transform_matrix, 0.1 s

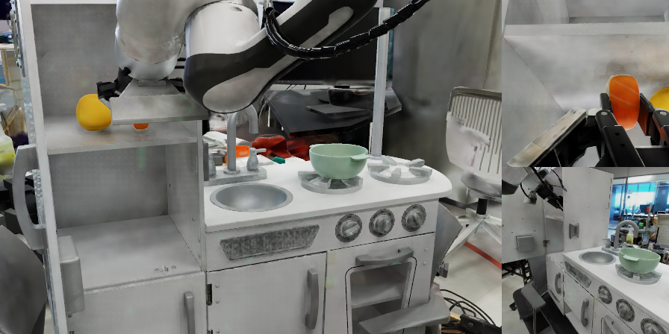R 820 210 193, 73 -26 -63, 33 94 -1, 28. Camera -6 618 376, 75 -59 -30, -62 -79 0
matrix: -0.598 0.334 0.728 0.820 0.207 0.943 -0.262 0.210 -0.774 -0.006 -0.633 0.193; gripper: 0.028

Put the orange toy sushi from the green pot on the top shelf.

matrix: -0.597 0.338 0.727 0.817 0.209 0.941 -0.266 0.209 -0.774 -0.007 -0.633 0.193; gripper: 0.000
